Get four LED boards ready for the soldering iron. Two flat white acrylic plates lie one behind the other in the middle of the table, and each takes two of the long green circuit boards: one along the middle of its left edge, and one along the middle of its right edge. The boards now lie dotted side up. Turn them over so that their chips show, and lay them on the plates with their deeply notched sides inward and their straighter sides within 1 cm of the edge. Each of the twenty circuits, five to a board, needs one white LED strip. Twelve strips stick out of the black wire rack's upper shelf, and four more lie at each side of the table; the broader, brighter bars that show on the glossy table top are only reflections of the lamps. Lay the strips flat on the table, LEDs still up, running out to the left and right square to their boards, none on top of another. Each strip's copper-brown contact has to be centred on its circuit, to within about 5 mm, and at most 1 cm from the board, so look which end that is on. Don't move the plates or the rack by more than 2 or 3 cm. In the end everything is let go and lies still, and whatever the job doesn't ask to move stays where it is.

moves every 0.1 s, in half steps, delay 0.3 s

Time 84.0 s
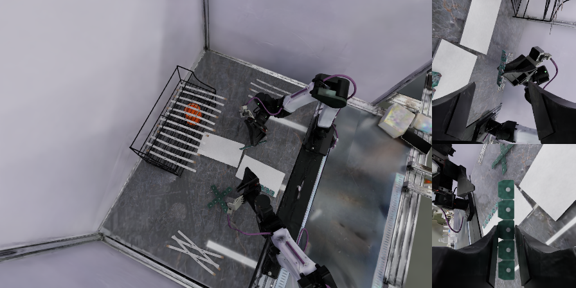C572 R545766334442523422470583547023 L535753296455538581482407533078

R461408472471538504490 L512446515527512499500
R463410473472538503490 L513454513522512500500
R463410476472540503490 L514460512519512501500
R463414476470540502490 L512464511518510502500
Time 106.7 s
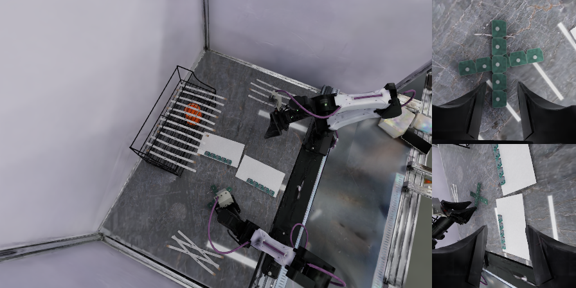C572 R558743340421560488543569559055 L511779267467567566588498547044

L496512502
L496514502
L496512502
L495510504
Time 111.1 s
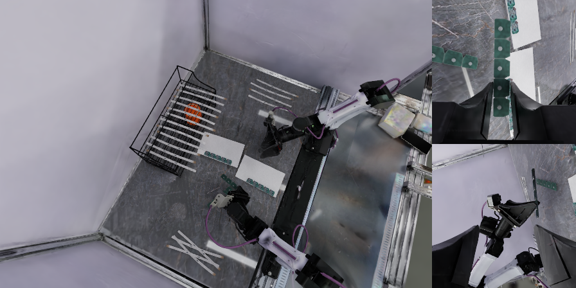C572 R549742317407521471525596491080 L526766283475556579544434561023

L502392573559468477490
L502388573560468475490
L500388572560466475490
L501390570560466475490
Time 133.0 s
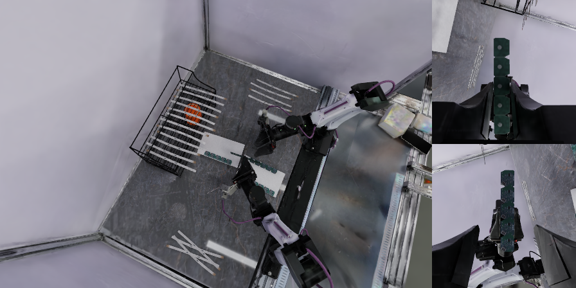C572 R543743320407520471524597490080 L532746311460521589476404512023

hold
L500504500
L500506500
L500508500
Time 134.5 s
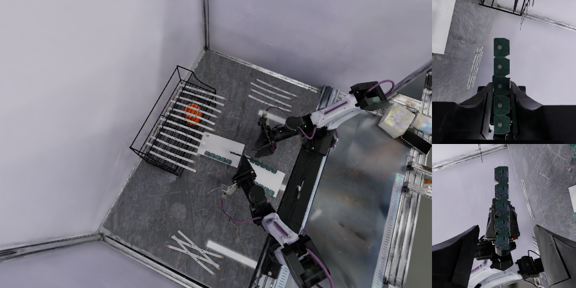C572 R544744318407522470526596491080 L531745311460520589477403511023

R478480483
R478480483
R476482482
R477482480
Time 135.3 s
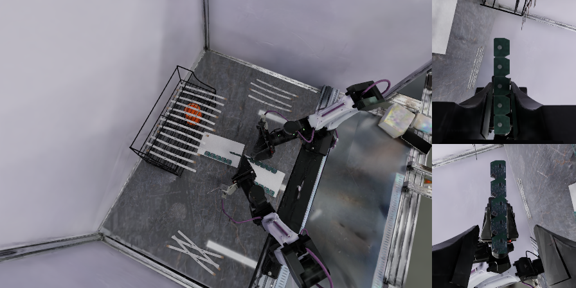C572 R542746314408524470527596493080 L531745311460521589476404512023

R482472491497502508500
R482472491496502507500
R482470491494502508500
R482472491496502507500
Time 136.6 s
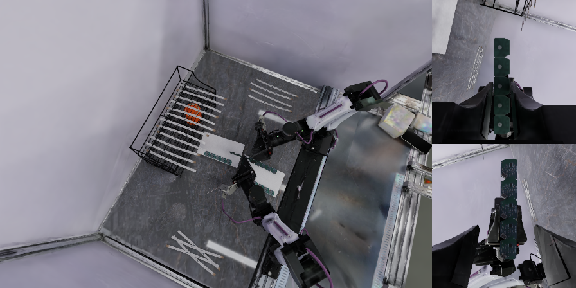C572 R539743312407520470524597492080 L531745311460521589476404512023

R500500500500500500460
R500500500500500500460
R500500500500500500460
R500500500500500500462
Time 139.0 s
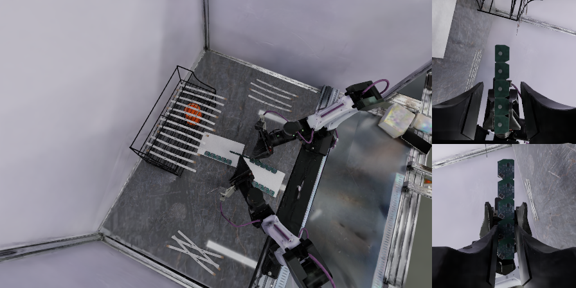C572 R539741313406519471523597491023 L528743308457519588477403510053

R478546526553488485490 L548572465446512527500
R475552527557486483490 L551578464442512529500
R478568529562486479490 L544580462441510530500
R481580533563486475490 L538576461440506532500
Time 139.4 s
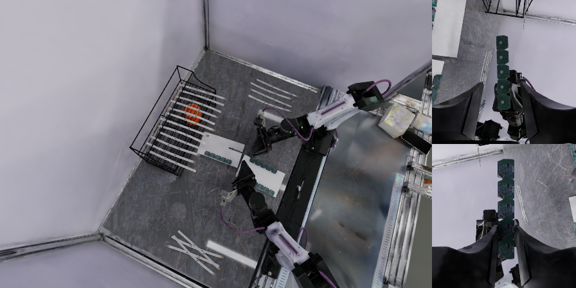C572 R538743317407526473526596503023 L531743303459525588488403522053

R482580534564486476490 L534568460442506533500
R482576538564486476490 L532560463443504534500
R481574540563486477490 L526548465447504537500
R479574546565490478490 L523544465448504538500
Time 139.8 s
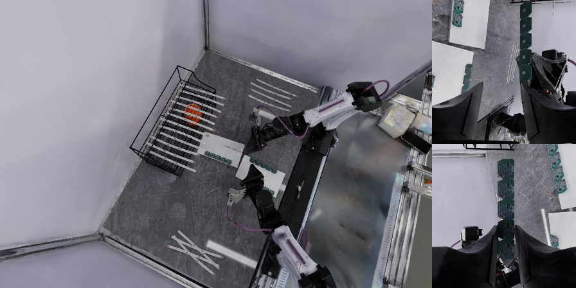C572 R533747320410538477531591528023 L540752299461540583503411545053

R478572550565492478490 L520544463448504538495
R479572553566492477490 L518542462448502538495
R479568553566492477490 L517540461449502540495
R480566552568492478490 L517544461447500539500
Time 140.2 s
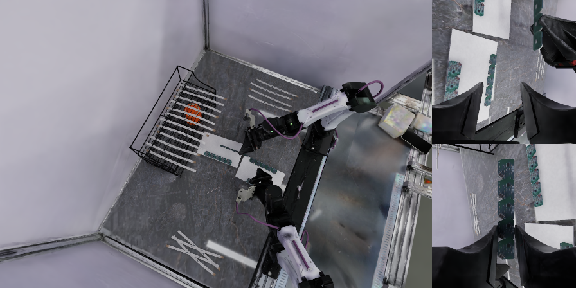C572 R529754323415550482535578553023 L547758296459553574520426564053

R483568551568492478490 L516548458446500541500
R483568551568492478490 L513546456446500541500
R482564548565490478490 L513542456448500542500
R486560543562490479490 L508536455452500540500
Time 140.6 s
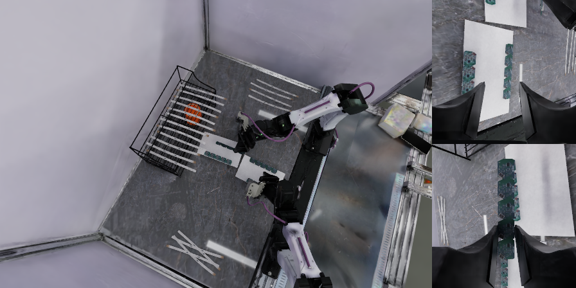C572 R524760328420559494537557573023 L554762293454561565535445576048

R492548538550492483490 L500528461462498532500
R496542535544494484490 L496522463468496529500
R496538531539494485490 L492518468473494525500
R496536528536496486490 L497516472476494525500
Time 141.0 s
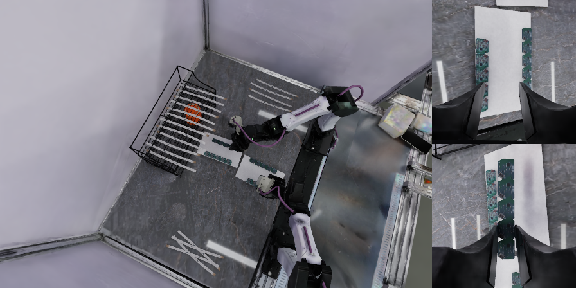C572 R520766333424564508537533587023 L560768289447566553547470583048

R495536526533496486490 L498514474477494523500
R499534523529496488490 L492510476481494521500
R499532523528496487490 L493508478484494520500
R499532523528498487490 L494508477484496520500
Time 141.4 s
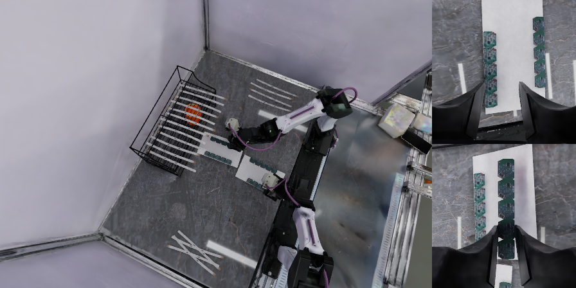C572 R518769336426565516536518592023 L562771287442567546550485585048

R497530522527498489490 L496508478484496520500
R501528517521498490490 L492506480486496517500
R506524516516498491490 L485500483493494514500
R506520513512500493490 L483498486494494513500
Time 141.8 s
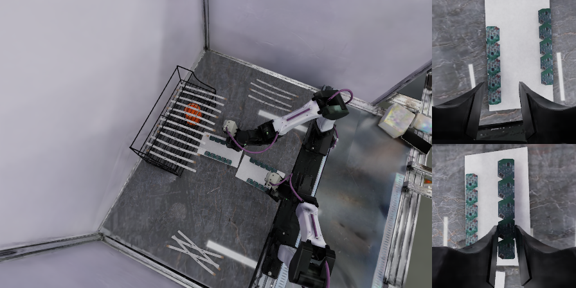C572 R517771337427566521535508593023 L563773285439568542552494585048

R505518511509500494490 L484496487497494512500
R505518511509500494490 L484496487498494511500
R506518509509500494490 L488498489498496511500
R504518508507500493490 L490500493498498506500
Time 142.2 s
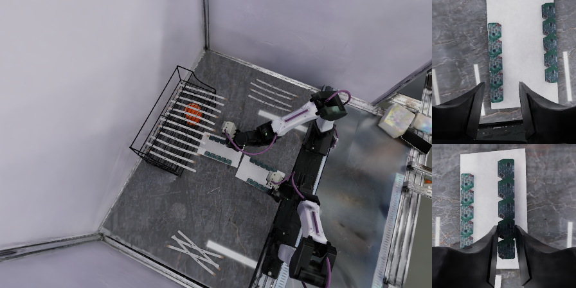C572 R516772338428566523534504594023 L564773285438568539552498585048

R504512505505500496490 L495502497
R502506504
hold
hold
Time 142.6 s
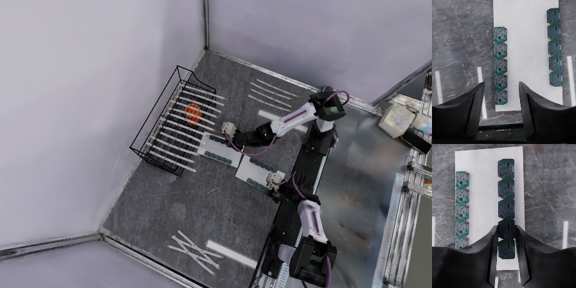C572 R517774339429566525534500594023 L562773283434565538550501586048

hold
R502508508 L499514497
R502514518498498499490 L499526497
R502522526498496499490 L498534499
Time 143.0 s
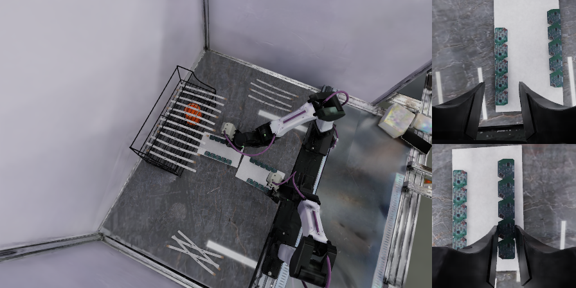C572 R517774339430566526534499594023 L562773283434565538550501587048

R502526526498494499490 L498538496
R506532528497494498490 L499536494
R507534522495494497490 L498530496
R506530513495494497490 L498524496
R504530508495496497490 L498524496
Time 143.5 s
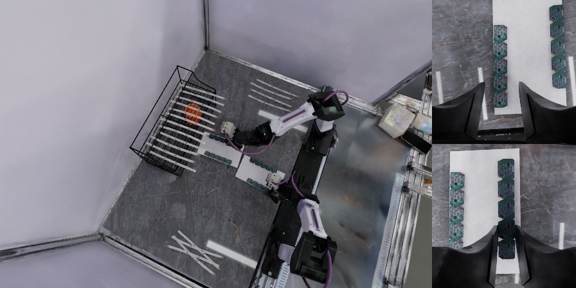C572 R516775342429566526533498595023 L562776284434565537550502587048

R507532504495496497490 L499526494
R507530504495498497490 L497524493
R508528506494498498490 L497522491
R508526506494498498490 L496518492
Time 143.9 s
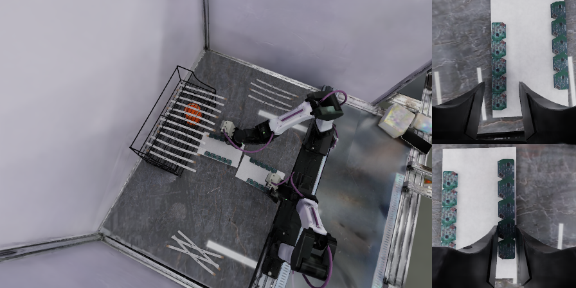C572 R516777343429566525531497595023 L562778284434565538550501587048

R508524506494498498490 L496516492
R508522506 L495514489
R508520506 L498512489
R510520507 L498512489
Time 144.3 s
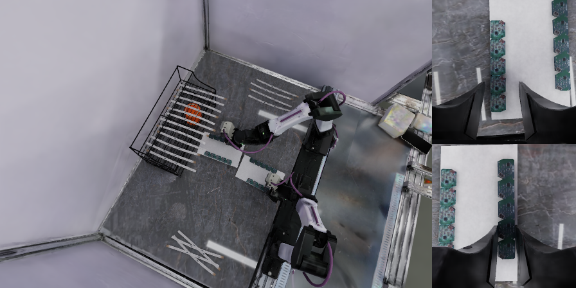C572 R516778343429566525531498595023 L562780284434565538550500587048

R508518506 L495512489
R505510503 L497510491
L499506494
hold
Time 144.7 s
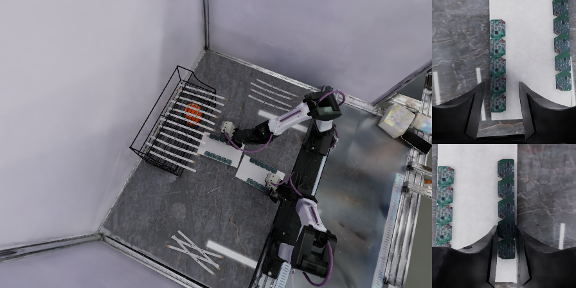C572 R517780344429567524531499595023 L562781284434565538550500587048

hold
hold
hold
hold
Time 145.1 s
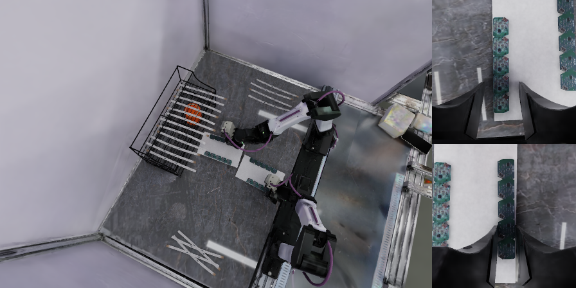C572 R517781344430567522530500595023 L562781283434565538550501587048

R499500502500504500490 L503502499500500500460
R498498503 L501502498500500500460
R498498503 L499502497497500501463
R498498503 L498502496497500501477
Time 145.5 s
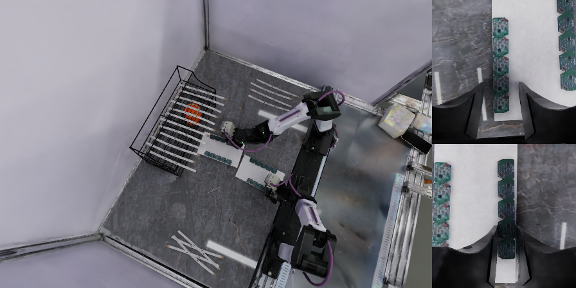C572 R517781344430567522530500595023 L562781283434565538550500586042

R498498503 L499502497497500501477
R498498503 L501502498497500501477
R498498503 L500498500498500499490
R498498503 L501496503500500500490
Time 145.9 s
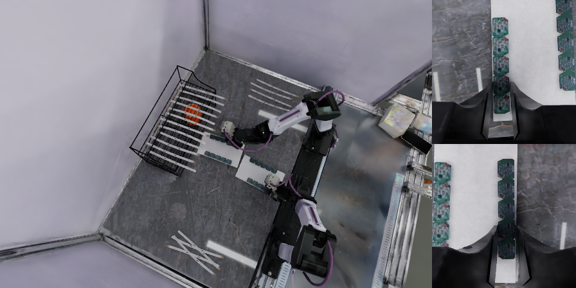C572 R517781344430567522530500595023 L562781284434565538550500586023

R498498503 L503484509504500498490
R498498503 L508470517508500496490
R498498503 L501462524507500497490
R496498502 L496454531507498497490
R496498502 L492450540507498497490
L491450542508498496490
L497458534507500497490
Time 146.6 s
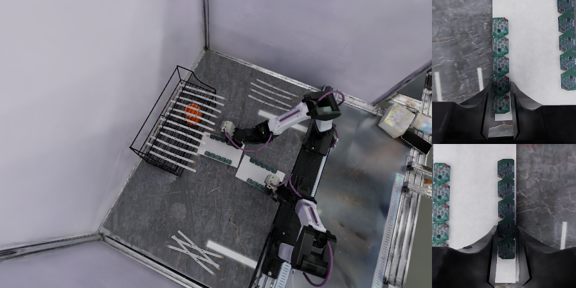C572 R517781344430567523531500595023 L562781283434565538551501586023

L497466529505500496490
L496470528
L492470533505498496490
L489472534504498498490
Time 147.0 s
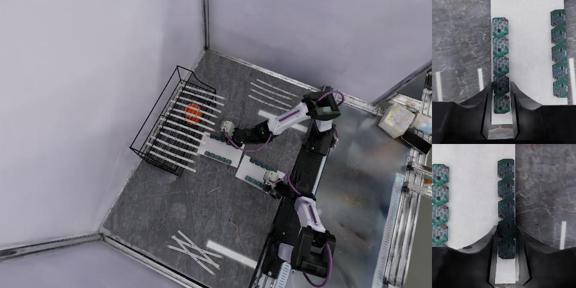C572 R517781344430568524531499595023 L560778286433564537549502587023

L493472536
L497478529
L502484523
L504484522
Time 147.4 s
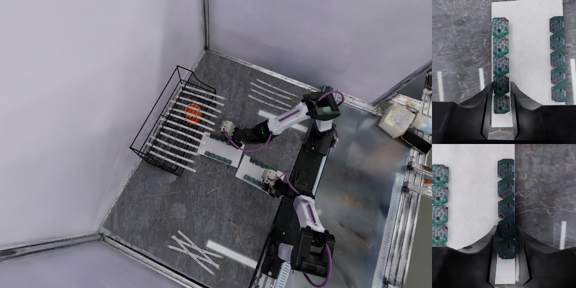C572 R517781344430568524532499595023 L558776288432565535548503587023

L504484522
L505482525505500496490
L503484521
L503490514
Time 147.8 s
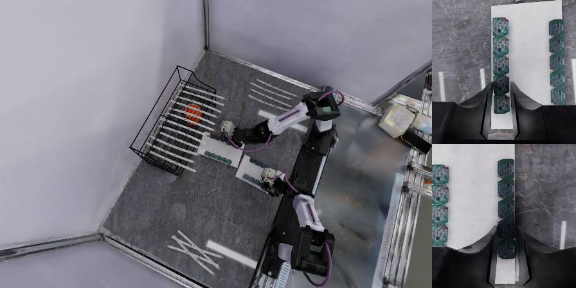C572 R517781344430568524532499595023 L557776288432565535549504587023

hold
hold
hold
hold
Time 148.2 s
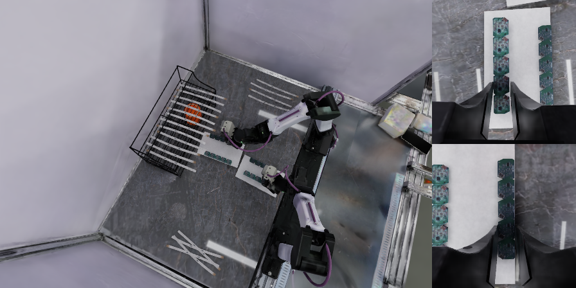C572 R517781344430568524532499595023 L558774291433565537549501587023

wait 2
R498500499500500500516 L498506492
R498500499500500500516 L495514482
R500500500500500500515 L494524472
L493536464
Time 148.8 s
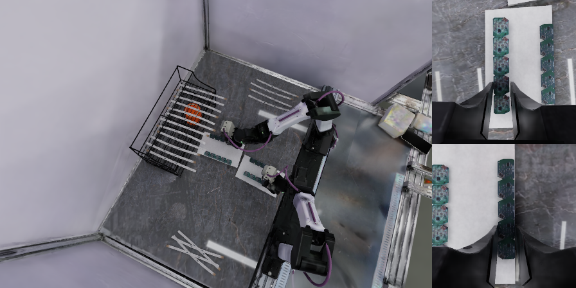C572 R517781344430567524532499595023 L558774291433565536549501587023

R503500499 L494534469
R503498499 L496526485
R503486499 L499516497508502498490
R503474499 L499514497506502499490
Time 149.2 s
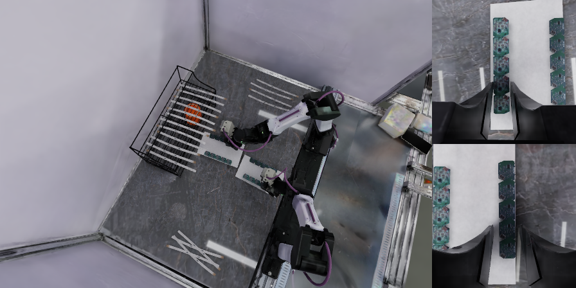C572 R516781344430567524532500595038 L557778287433566535549504587023

R508446510499502497500 L499514494
R513422521 L497512493
R514422522 L497512491
R520416535497502498500 L498512489
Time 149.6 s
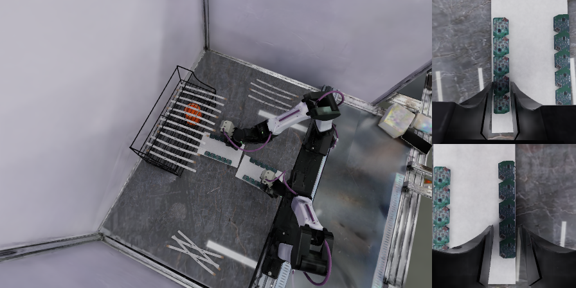C572 R516781344430568524532499595038 L557779287433565536549502587023

R527422542496502492500 L496512488
R536428551494500487500 L497512486
R538422554496500485500 L496510488
R542420552496498485500 L497506493
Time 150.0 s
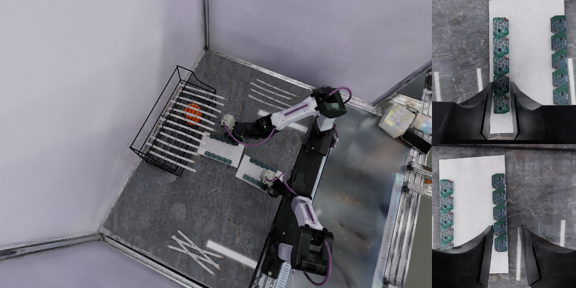C572 R517771348431568526535500594038 L557779288434565537549501587023

R544422546494496484500
R547426546494494484495
R549428545494494484495
R549430545494494484500
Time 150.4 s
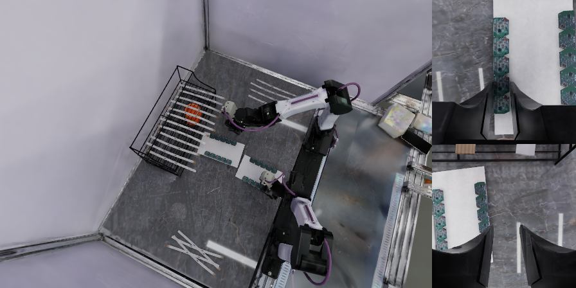C572 R519760358435571527539500592038 L557781286433565536549502587023

R542428545492496483500
R534426547492496483500
R529438536494494484500
R508458534493494481500
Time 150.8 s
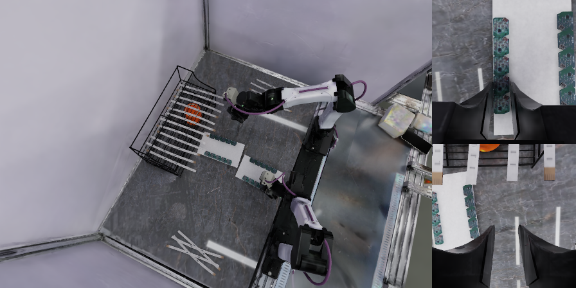C572 R523750368439575527541500591033 L557781286434565537549501587023

R491482532492494476500
R485498526492494476500
R478508522493494478500
R482510512492494480500
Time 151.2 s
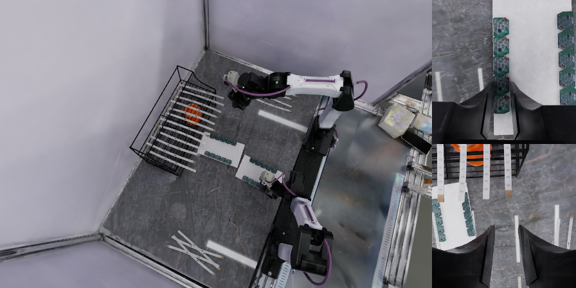C572 R522736377440576527543501590033 L557781286434565537549501587023

R473502511493494486500
R476504511494496487500
R487506508494496487500
R500508500494496487500
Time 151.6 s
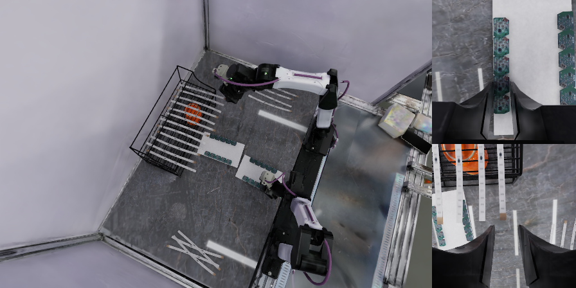C572 R514735382445580526543500590033 L557781286434565537549501587023

R501506498495494489500
R504508498495496489500
R498506499494496491500
R497508501494496491500
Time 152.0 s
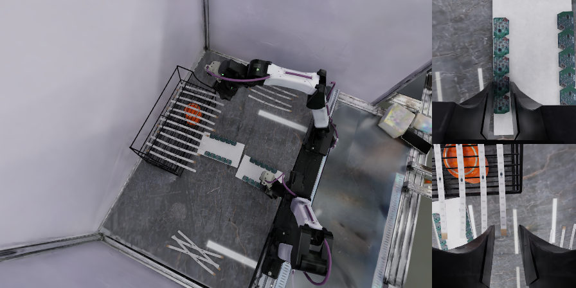C572 R509734384447581525543500590033 L557781286434565537549501587023

R497508501495496489500
R498508499495496489500
R502508497497496491500
R511510495497496491500
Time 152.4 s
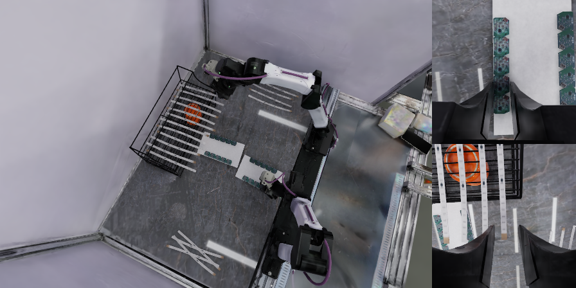C572 R507734385448582525543500590033 L557781286434565537549501587023

R516510494496496492500
R514506493497496493500
R512506493496496495500
R512506493496496495500
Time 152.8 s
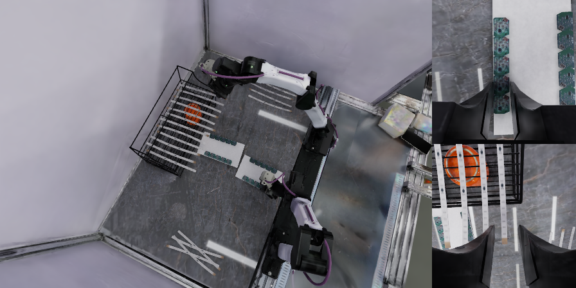C572 R505734386449583525544500590033 L557781286434565537549501587023

R511506495496496495500
R509504497
R507502497
R504500498
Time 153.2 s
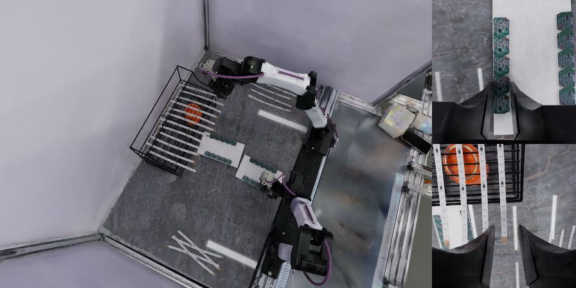C572 R506734386450583524543500590033 L557781286434565537549501587023

hold
hold
hold
hold
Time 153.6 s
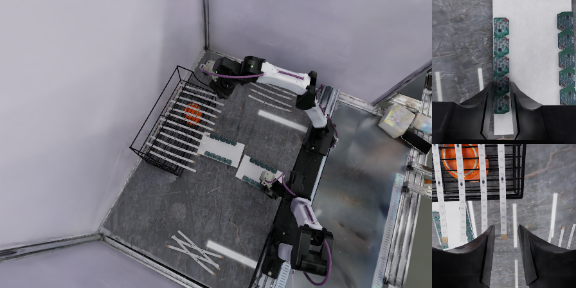C572 R507735385451585522542500591033 L557781286434565537549501587023

R496510499502498501500 L500500500500500500515
R493524500 L500500500500500500515
R493532500 L500500500501500498514
R492524502
R489504502503498509500 L500498500
R487490501504498512500 L502494501
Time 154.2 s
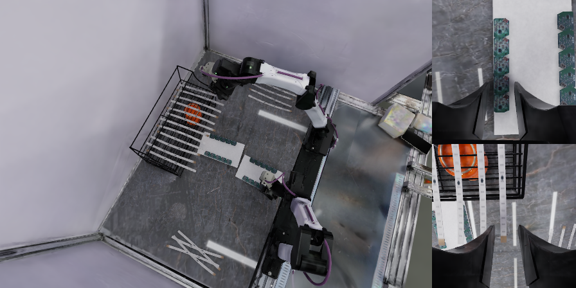C572 R507738385454586522541499591033 L557781286434565537549501587036

R489478502503498514500 L503480502
R490468501503500514500 L502468501
R493466500501500513500 L486446503
R494468501502500511500 L470426509
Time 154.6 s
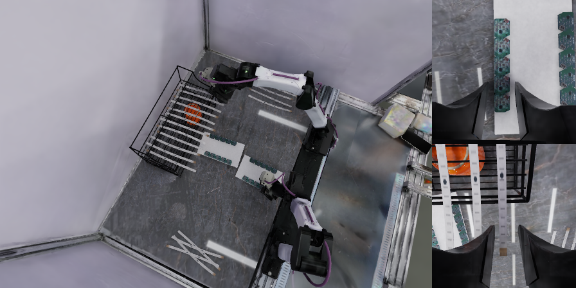C572 R507745385456587521541499591033 L556781286434565537549501587036

R496470499501500510500 L468428515503500502500
R496470502503500509500 L457428517
R497474501502500508500 L452436514
R499482502501500506500 L438434514497502501500
